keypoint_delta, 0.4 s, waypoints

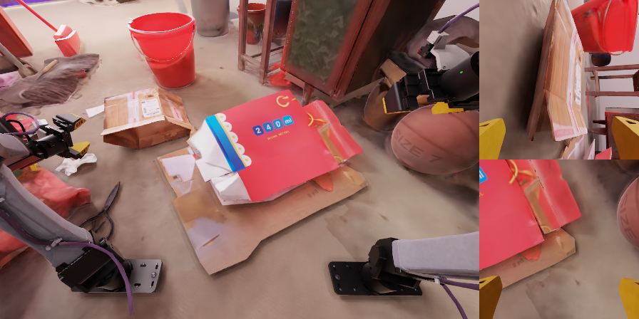R 377 248 350, 2 89 45, 100 -2 -1, 93. L -527 440 484, 27 32 91, 30 -92 24, 84. Camera 566, 0 77 64, 100 0 0

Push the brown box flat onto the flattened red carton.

L465496533539505485524512487
